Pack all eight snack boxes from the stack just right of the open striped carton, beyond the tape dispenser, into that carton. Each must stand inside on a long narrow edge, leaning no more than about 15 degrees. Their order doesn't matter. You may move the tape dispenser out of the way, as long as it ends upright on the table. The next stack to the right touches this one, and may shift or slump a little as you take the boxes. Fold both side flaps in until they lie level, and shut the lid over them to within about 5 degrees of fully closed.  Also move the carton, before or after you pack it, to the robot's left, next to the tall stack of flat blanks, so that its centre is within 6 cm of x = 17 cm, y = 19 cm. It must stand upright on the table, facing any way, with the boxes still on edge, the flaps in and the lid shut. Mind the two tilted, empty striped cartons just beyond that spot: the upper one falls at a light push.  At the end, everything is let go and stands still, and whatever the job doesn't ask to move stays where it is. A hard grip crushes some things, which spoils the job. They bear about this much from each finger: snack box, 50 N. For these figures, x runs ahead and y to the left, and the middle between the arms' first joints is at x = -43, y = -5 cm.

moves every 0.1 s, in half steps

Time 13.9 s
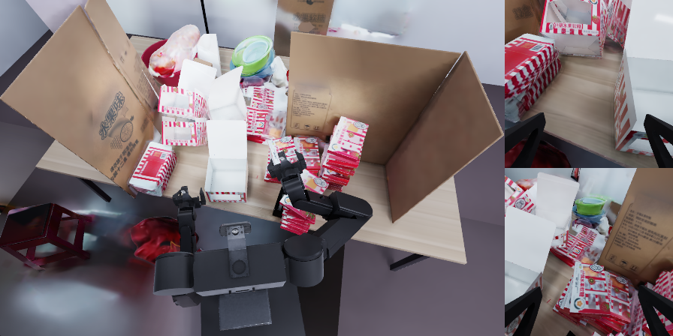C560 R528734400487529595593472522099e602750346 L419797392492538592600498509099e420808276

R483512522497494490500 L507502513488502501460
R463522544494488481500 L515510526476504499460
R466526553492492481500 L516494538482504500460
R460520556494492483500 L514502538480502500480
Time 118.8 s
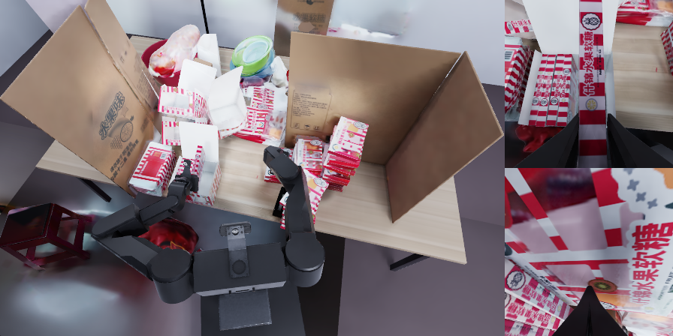C560 R537828452534589530412518544000e535739380 L427774396511572569599500483026e360739324

R428524458491492509500 L495514506
R430524458491492509500 L496512504
R428524458491492507500 L500506502
R428524456491492507500 L504502502
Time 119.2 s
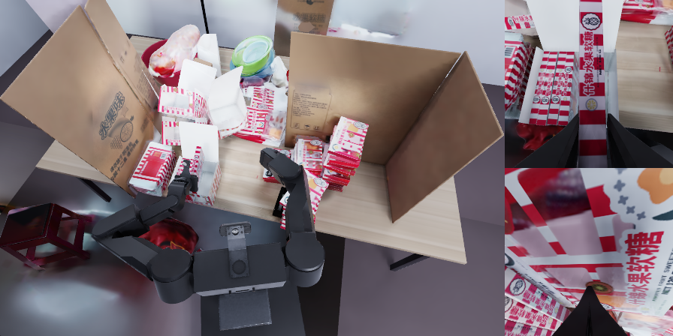C560 R532828449534589530412518544000e536738380 L426775397510572568599500485026e360740324

R424524455491492507500e494514497 L504500502
R423526455491492509500
R426526458493492507500
R426526456493492507500
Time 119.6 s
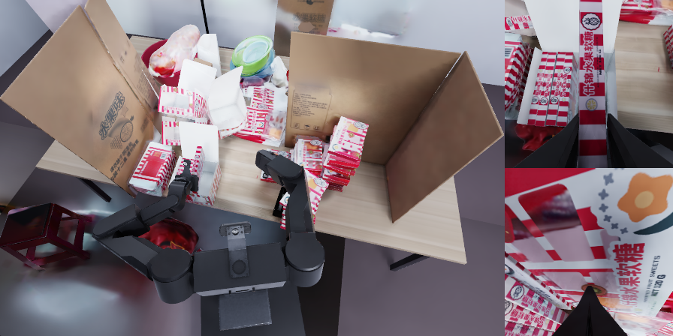C560 R527828445533590530412518545000e537739380 L427775397511572568599500485026e360740325

R424526455493492507500
R423526453491490507500
R428526458491490507500
R434526460491490507500
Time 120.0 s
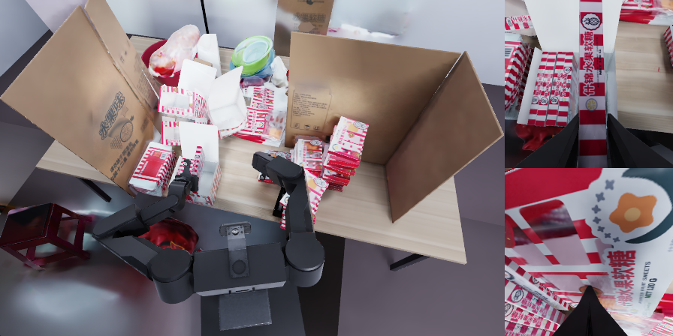C560 R523828443533590530412518544000e537739380 L427775397511572568599500485026e360740324

R440526465491492507500
R445526468491492505500
R449500470491492505500
R455474473491492505500
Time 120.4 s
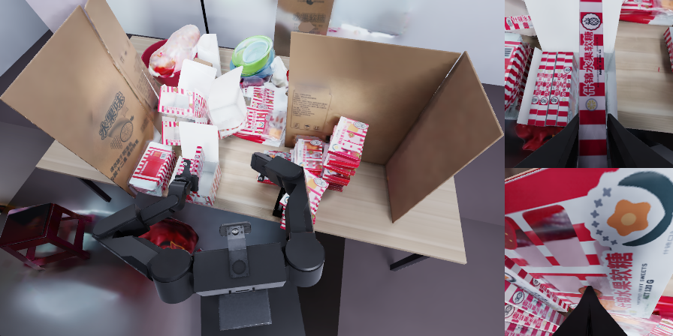C560 R520828440532591527412518543000e537738380 L427775397511572568599500485026e360740324

R468452482495490508500
R492438501502494504500
R517440514
R515454512
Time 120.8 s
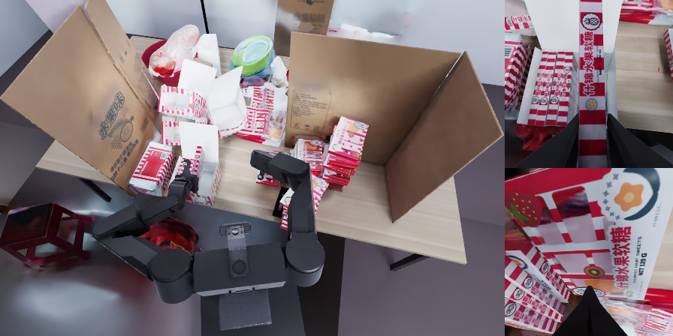C560 R520819439530591527411517542000e541733381 L427775397511572568599500485026e360740324

R502468502
R502470500
R506472503
R506474505
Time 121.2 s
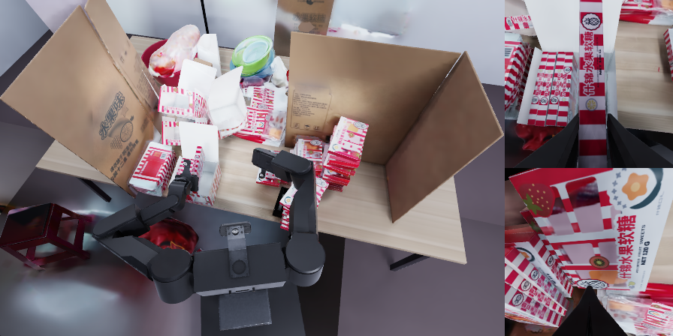C560 R521816439529592527410516541000e544729381 L427775397511572568599500485026e360740324

R504476504
R504476504e504472502
R506476503
R509476509
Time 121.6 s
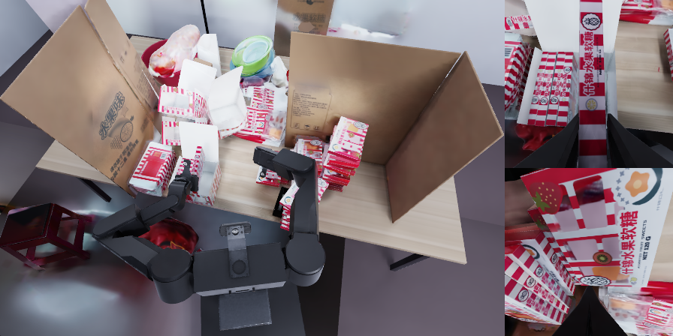C560 R522813439528592526410516541000e546727382 L427775397511572568599500485026e360740324

R505484507
R502490504
R498490504
R498490504
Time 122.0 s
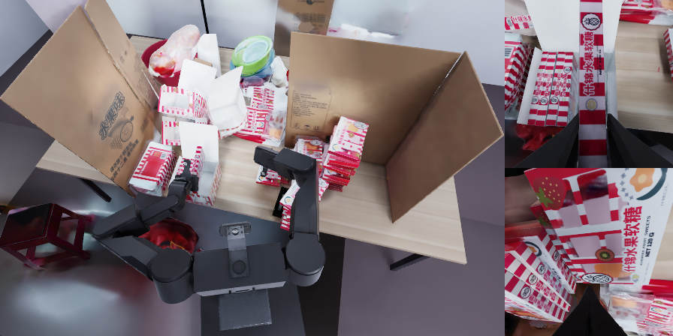C560 R523813439529592526410516541000e546726382 L427775397511572568599500485026e360740324

R498490504
R500494502
hold
hold
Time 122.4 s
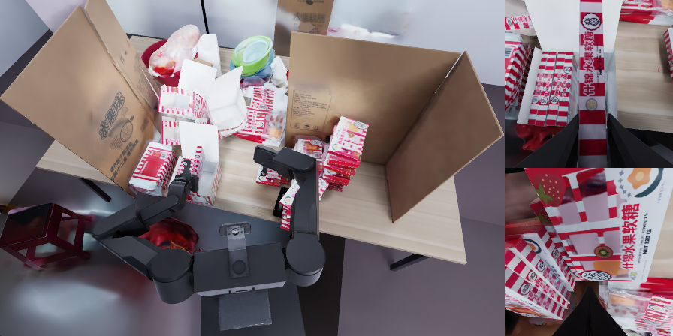C560 R523812439529592527410516541000e547725382 L427775397511572568599500485026e360740324

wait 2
R518486502493510509500 L491502507
R534474504488522517500 L484502514498504500490
R551458514490530519500 L478504518498504502490
R552456518490534521500 L466500520500500502490
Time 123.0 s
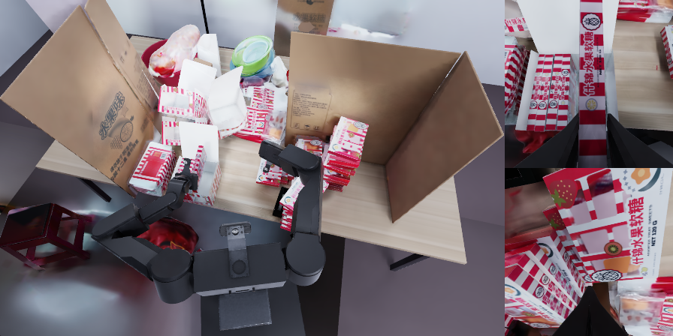C560 R528808439521596515414511550000e551721381 L426776399514573567598499480026e360740324

R548458517489534523500 L472510513
R548460517490532521500 L483516508
R551460516490532521500 L494528499
R553460516490534521500 L496530500
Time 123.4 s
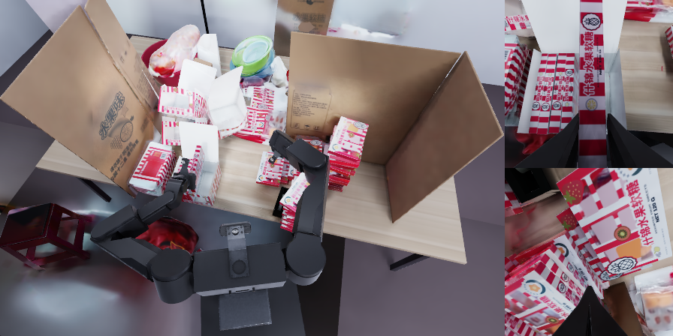C560 R536801439509600502424505565000e556717380 L424779401514573567598499481026e359741322

R553460516490534521500 L498530502
R552460518490534519500 L500530504
R552460518490532519500 L500532502
R557462516490532519500 L504536500
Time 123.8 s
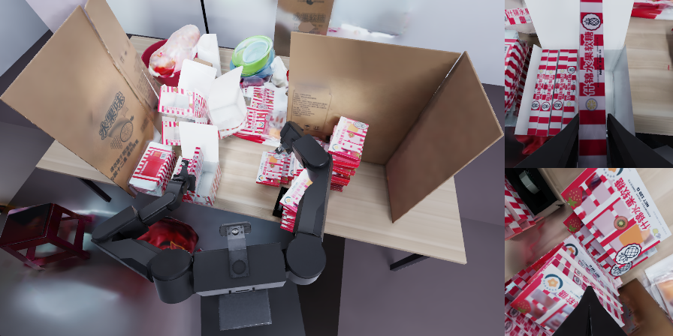C560 R543794440492599492438502578000e557714380 L422784401513573567598499483026e359743321

R543476513495524509500 L507526495
R529490513502514500500 L507514489
R507498507 L508514499496502502490
L509522507490502503490
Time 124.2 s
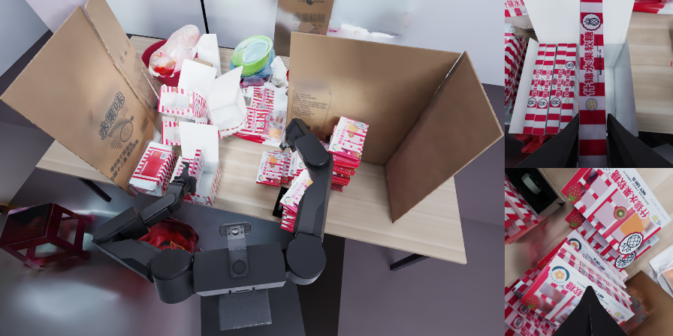C560 R547792441490599491443501582000e557713380 L422788401512574566598499483026e360744321

L509534513488502503490
L510544515490502503490
L502548514493500505490e519526514
L503556510495500506490e519530510
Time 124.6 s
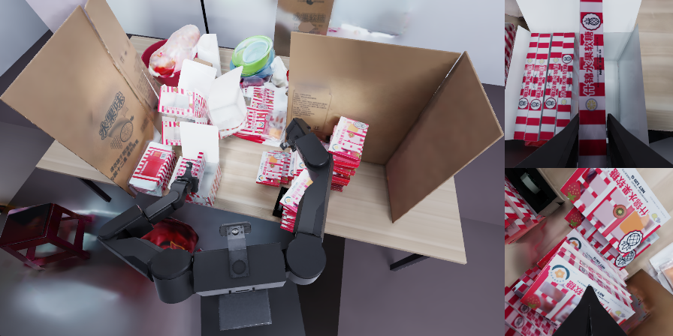C560 R548791442490599492444501583000e557713380 L423796403510579561598501482026e362747324

L501566506495500506490
R496502500 L499566506495500508490
L493558505497500508490
L494550503499502508490
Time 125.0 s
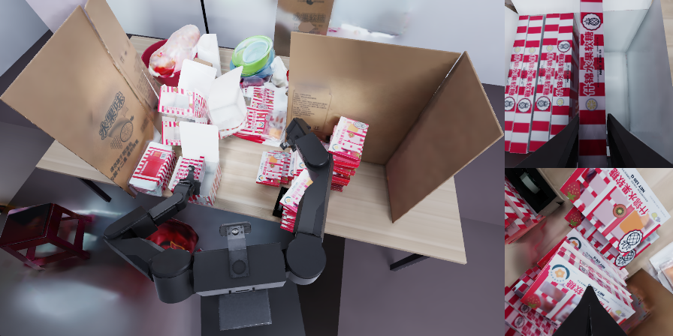C560 R548791442490599492444501583000e557713380 L421807405507580560598505482026e365751325

L488544503499502508490
L485544504499500508490
L488540503500498504490
L492534501498498498490
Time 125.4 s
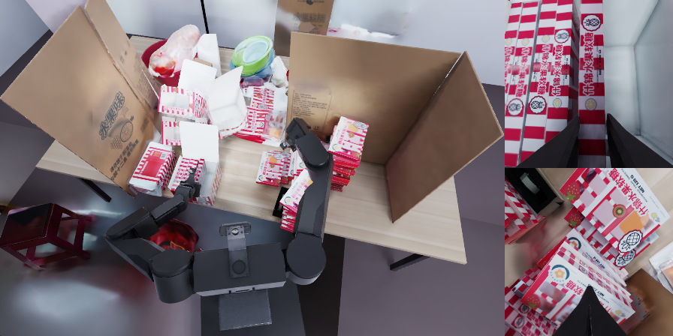C560 R548791442489599492444501583000e557713380 L419814405505580560598508481025e366754325

L496530500497500494490
L496526500497500494490
L498514502e503516492
L500510500e503514494
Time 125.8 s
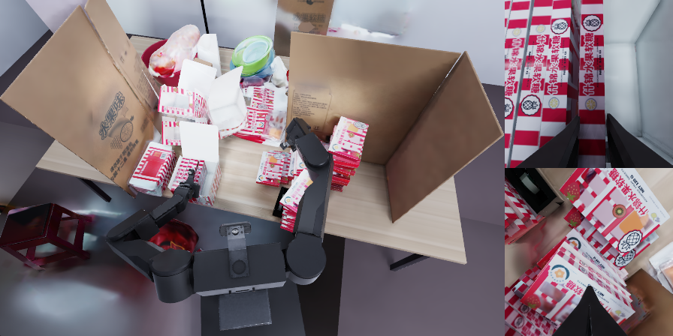C560 R548791442489599492444501583000e557713380 L419817406508580559598504481025e366755324

L502510498500498500514
L502510496498500500505
L502510496
L496508498
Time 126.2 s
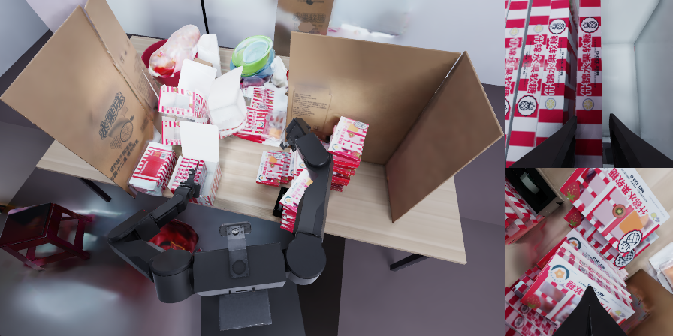C560 R548791442489599492444501583000e557713380 L419817406508580559598504481030e366756324

L498506498
L498504498
L500504498
L500504498
L500504498
L498492498
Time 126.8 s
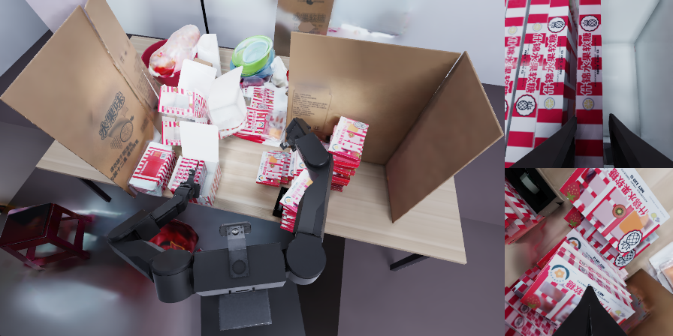C560 R548791442489599492444501583000e557713380 L419818406508580559598503481029e366756324

L498480500
L498468500
L502458502
L502432504
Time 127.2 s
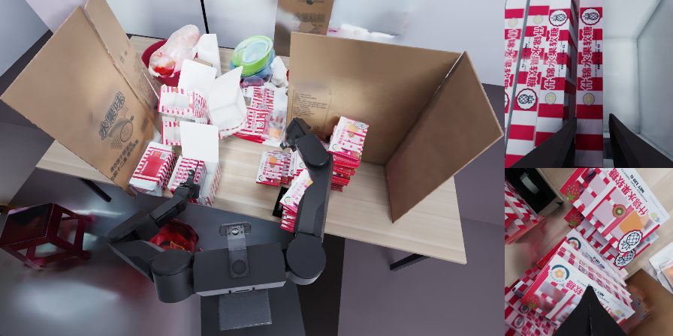C560 R548791442489599492444501583000e557713380 L418817404507583556598504483029e366756324

L503402508506502501500
L526390521509504493534
L547394527510504485534
L546422521509504489521
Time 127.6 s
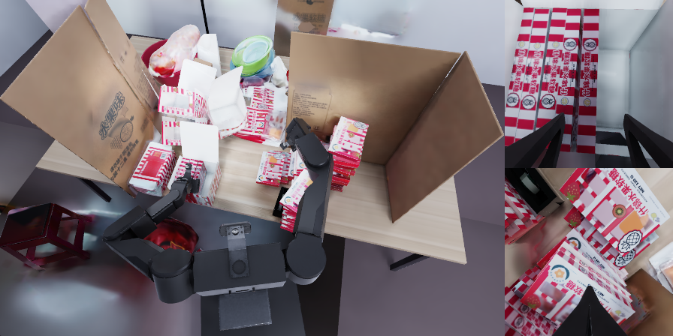C560 R548791442489599492444501583000e557713380 L419804406508583556599500485060e365752325

L565446527508506485505
L587464532505508476500
L594470541505506474500e542536535
L555474534504502484500e530526521
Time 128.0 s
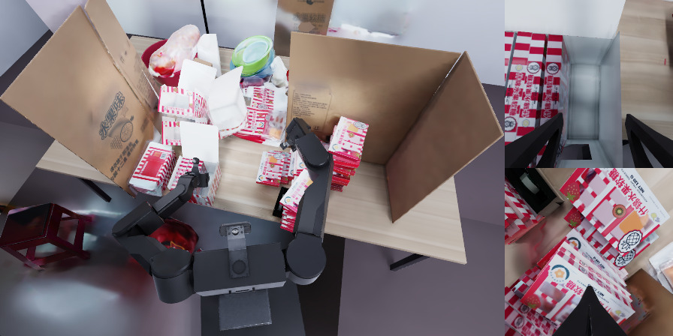C560 R548791442489599492444501583000e557713380 L434800411521580556597487482062e370755330

L549484528502500482500
L557494527500500480500
L575492533499500476500
L564488523500502482500
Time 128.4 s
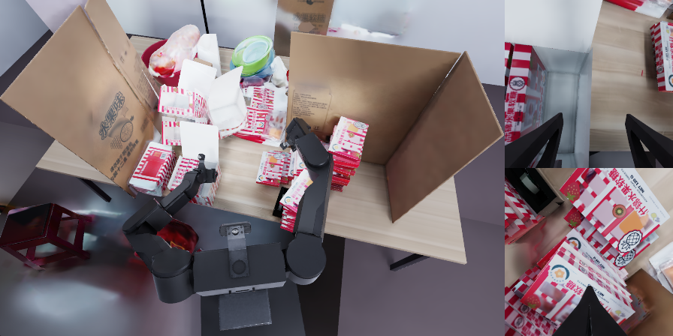C560 R548791442489599492444501583000e557713380 L444800416531578555595474483062e377760334

L556488524502500482500
L559490527500500480500
L573490532499500476500
L562486523500502482500
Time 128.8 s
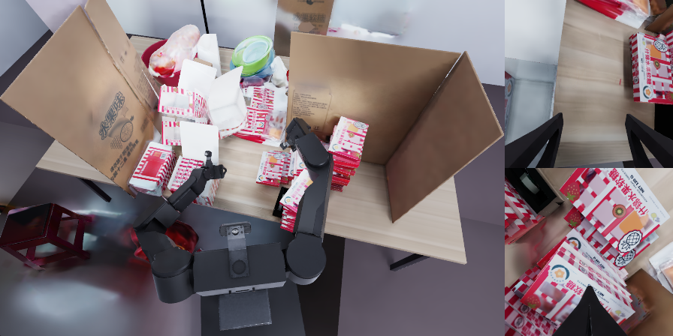C560 R548791442489599492444501583000e557713380 L456800420541574554591462484062e384765339

L554488524500500484500
L559490529500500480500e547528515
L575490534501500476500e560534519
L560492521500500482500
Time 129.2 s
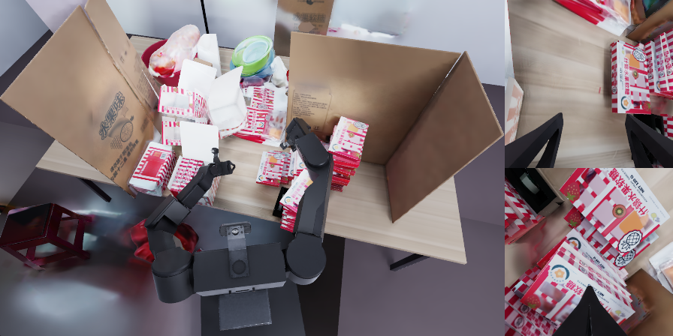C560 R548791442489599492444501583000e557713380 L467800425550569553585450484062e393770342

L550500520498500482500
L551502526501498476500
L563512527499498474500
L573526516497502473500
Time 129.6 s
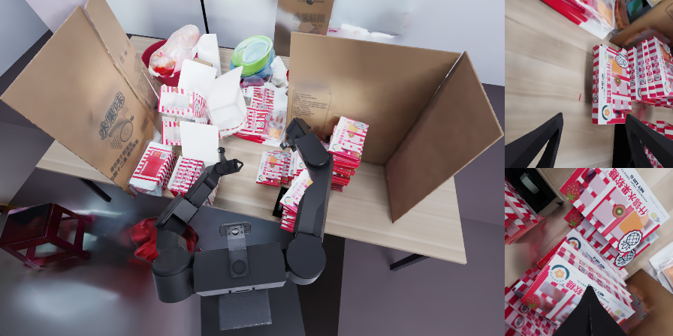C560 R548791442489599492444501583000e557713380 L478803429560560552576437484062e402774343

L559536517497500473500
L545544515495496475500
L525530511496496485500
L523520507497498488500
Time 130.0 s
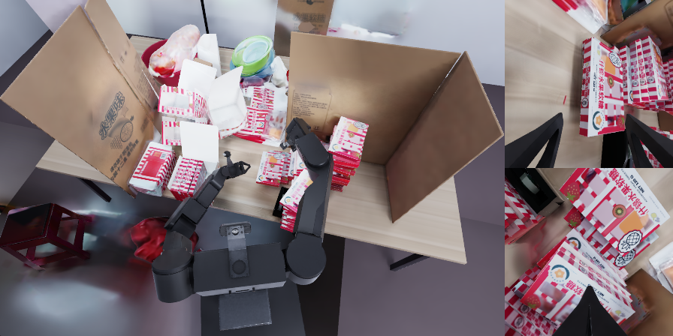C560 R548791442489599492444501583000e557713380 L486811431567553551567427487062e410779343

L523510511502500486500
L525516507500500486500
L524518505497500488500e528514497
L517510506499498490500
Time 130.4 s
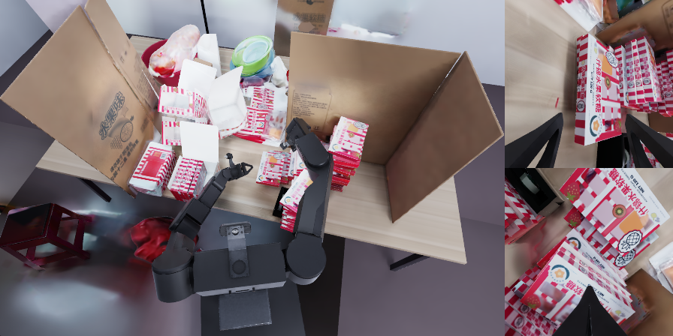C560 R548791442489599492444501583000e557713380 L490816431572548551561421488062e414781342

L513502508501498492500
L513498506503500494500
L511498507501500494500
L515498506501500494500
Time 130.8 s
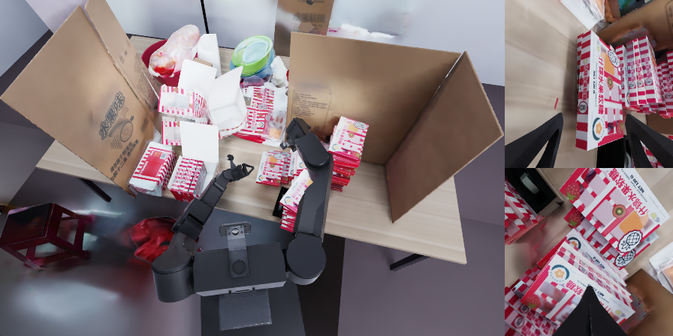C560 R548791442489599492444501583000e557713380 L492819432573546550559420489062e417782342

L515498506501500492500
L513492506503500494500
L508490505
L506484505
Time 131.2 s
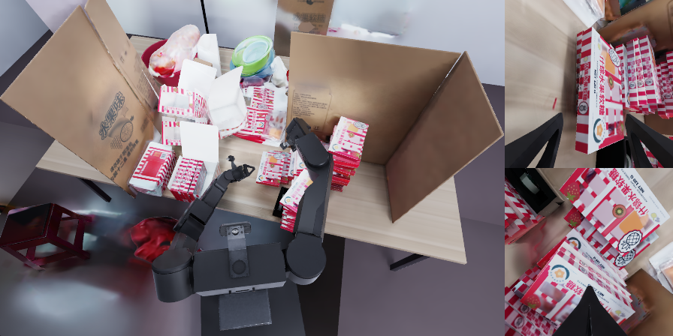C560 R548791442489599492444501583000e557713380 L493820432574545550557419489062e418782342

L508482505
L508482505
L508482505
L508482505
L506486505
L504488504
L502490504
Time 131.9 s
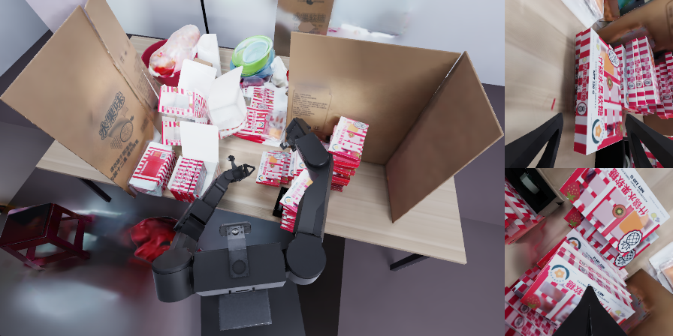C560 R548791442489599492444501583000e557713380 L493820432574544551557418489062e419782342

L502492502
L502494502
L502494502
L502496502
L502496502
L500496502
L500496502
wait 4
L512524497
L527552495500502500500
L531576489494502501500
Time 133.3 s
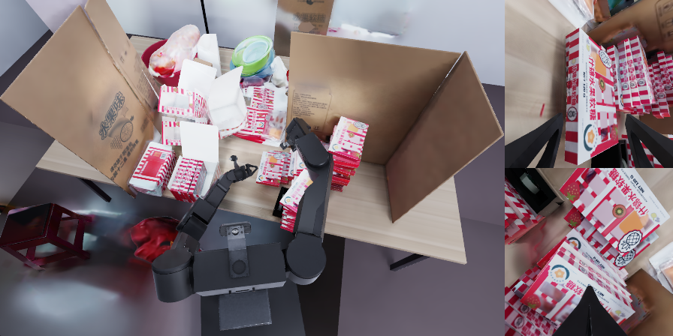C560 R548791442489599492444501583000e557713380 L498821432576540551553417485062e422782343

L524584485491500505500
L519578488493500507500
L521554488493500505500
L525534489493498505500
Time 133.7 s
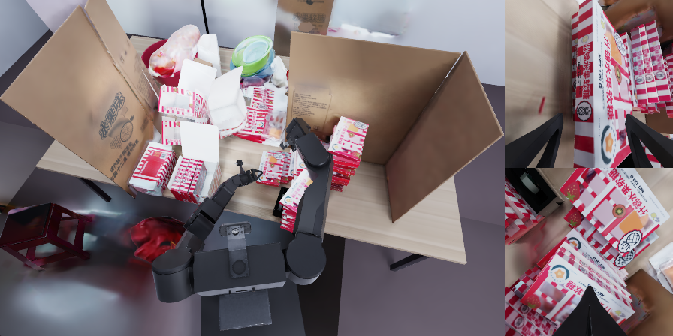C560 R548791442489599492444501583000e557713380 L504830431576542550554417487062e429782345

L529514489
L536514484
L528512485
L514514485
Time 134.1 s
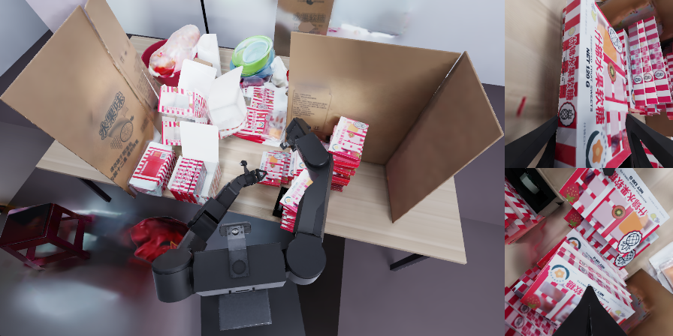C560 R548791442489599492444501583000e557713380 L510829430575542550555417487062e433782345

L501500488498502502494
L501480488498502502494
L515452490500502500485
L518448486502500500485
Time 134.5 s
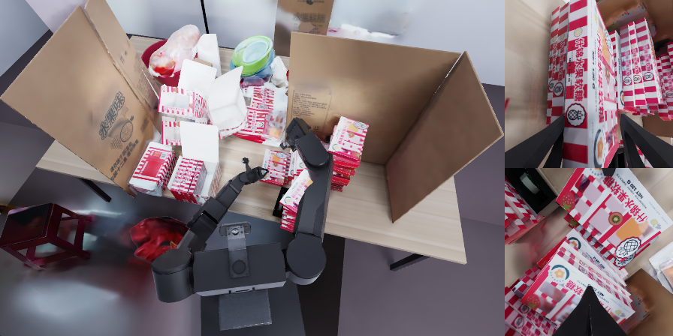C560 R548791442489599492444501583000e557713380 L512822430575544550556418488048e432782345

L530442481502500500489
L539438476
L526462481500504498485e496496504
L514492485502504498492e492496503
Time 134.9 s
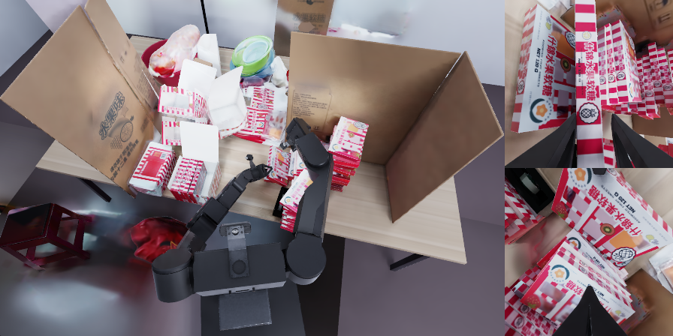C560 R548791442489599492444501583000e557713380 L519811427576542550554417488031e432782345

L499518492500502504485
L488516501500500504485
L488516501500498504485
L488516503500498504492
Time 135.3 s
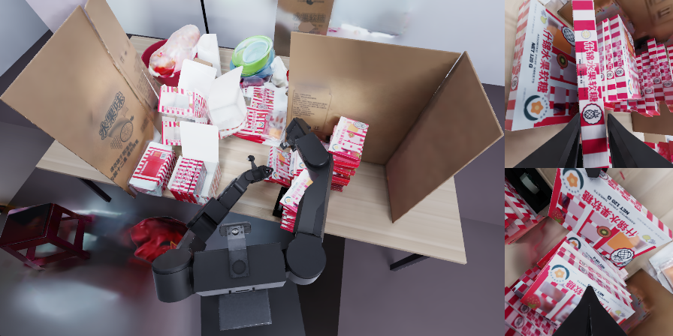C560 R548791442489599492444501583000e557713380 L520812426576542549554417487026e432782345

L479502504498500504492
L471486505498500504492e471488509
L465470508e463486510
L463462510
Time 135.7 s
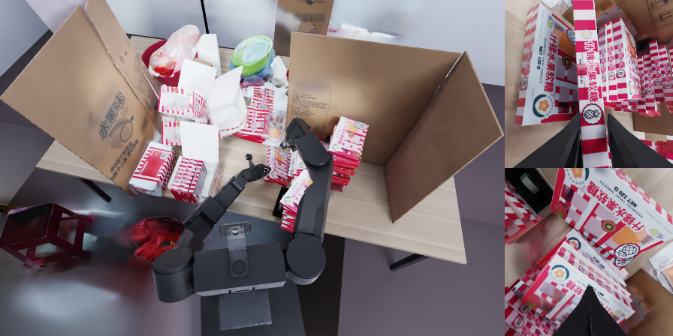C560 R548791442489599492444501583000e557713380 L516809427575545549556418489026e429781346

L481470506
L494484503
L494496501
L494500501
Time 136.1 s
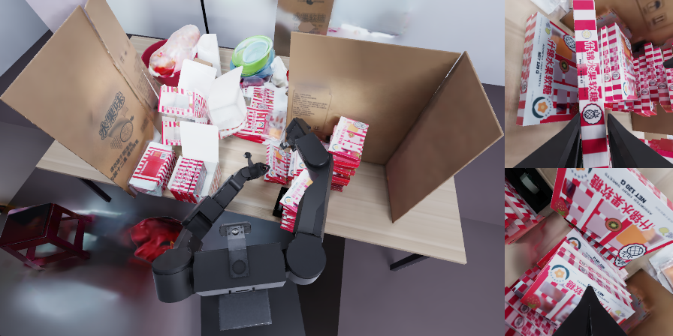C560 R548791442489599492444501583000e557713380 L515806427575544549556418488026e427780347

L494500501
L494500501
L492500501
L492500501
L494500501
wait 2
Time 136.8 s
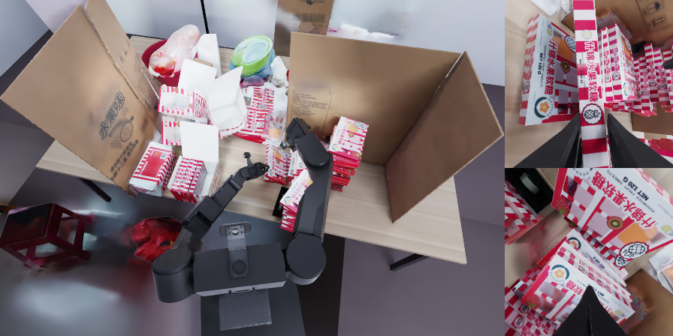C560 R548791442489599492444501583000e557713380 L514806427575544549556418488026e425780346

hold
L477488487503498508490
L453474475504498517490
L441462465510502519490
R492520501503490494500 L446466462510502519490
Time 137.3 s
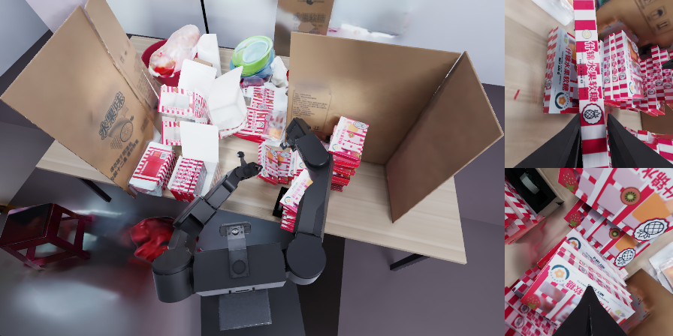C560 R548791442490599493444500583000e557713380 L504801424568551552565425489026e417779345

R482542500505480491500 L455466457508504519490
R472558495503476488500 L457464457508504519490
R459568489501474488500 L452462462510502519490
R455564491504472486500 L449458468510502519490
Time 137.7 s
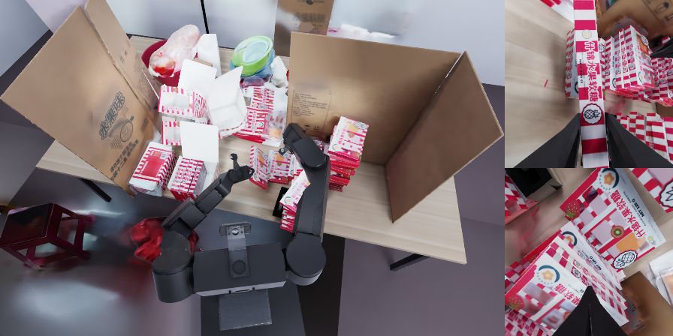C560 R546800444499600497434502575000e555718380 L493796416561559553575435487026e406777343

R458560493504472486500 L449454468510504519490
R461560492503474488500 L447456468510502521490
R463560492504474486500 L445458468510502521490e456478493
R465562490502474486500 L449460468510502521490e458476493
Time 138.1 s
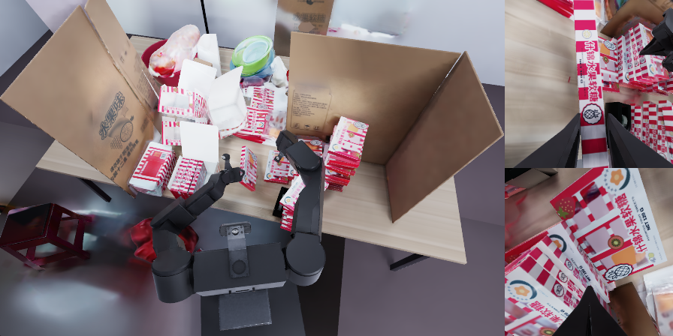C560 R541810444508600503423504564000e551723381 L481789410552565555584448484026e396771342

R465562490502474484500 L449462466508500517490
R465562492504474484500 L445458470510502521490
R470560495504474484500 L443460469510500521490
R476560495504478486500 L445460470510500521490
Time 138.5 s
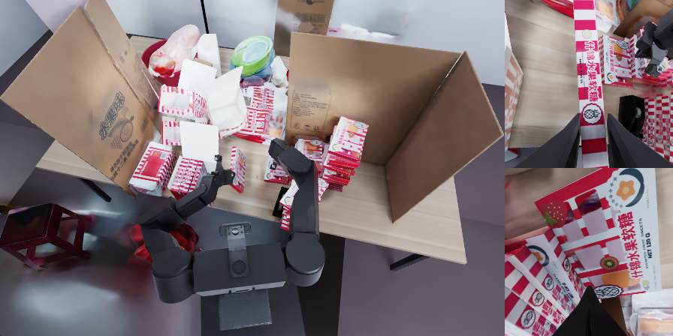C560 R535821444516598508414510550000e544730381 L470782404542569558590460483026e387763342

R480560498506480487500 L445464466508502521490
R482558496506482487500 L445462470508502521490
R491552495501488490500 L441464471510500521490
R494548495499494494500 L439466473510500521490
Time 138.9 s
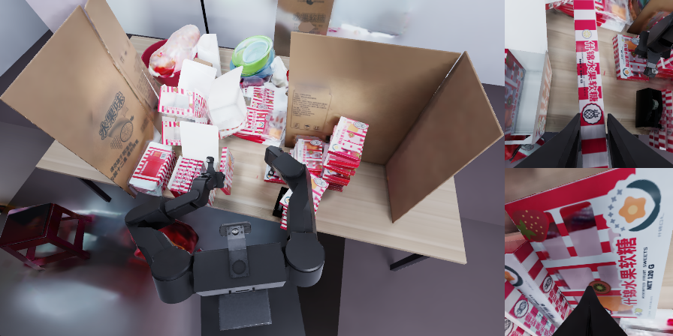C560 R532831444520597513410514541000e538737380 L458775398532572561595474481026e378753340

R502542498 L443472471508500521490
R504534496 L436482483510498521490
R505526494 L431492490510500519490e454478461
R503526490 L430502494508498517490e459488455
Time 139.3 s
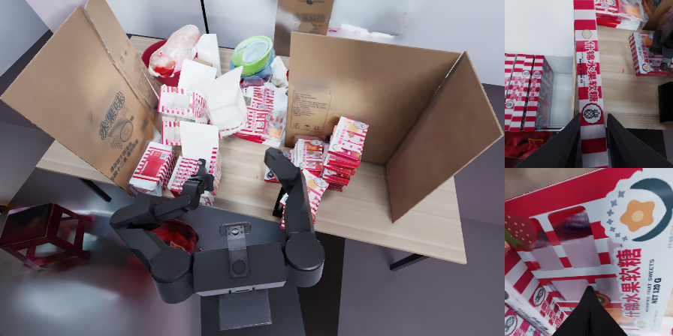C560 R532834445521597514410514541000e534741380 L446771395522572566597489480026e369745335

R500524486 L429516502507494513490
R496526481 L431530502506498515490
R492526479 L423538505506494515490
R481526472e510514497 L443532506503492510490
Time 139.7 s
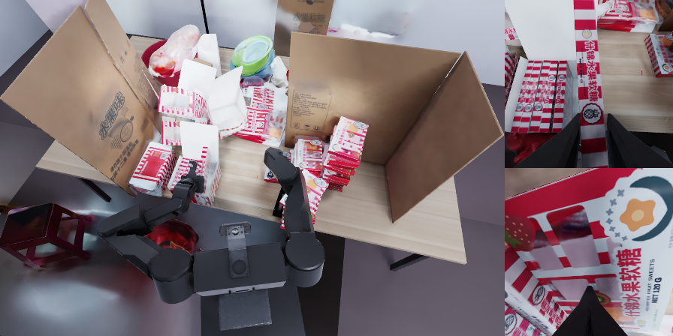C560 R533834445523596515411515542000e533741379 L434772395516568571598498479026e362743327

R472524465e512512497 L472528503497494506490
R454526459493496505500 L492518503
R448524458493494505500 L494516503
R445524456493494505500 L494516503
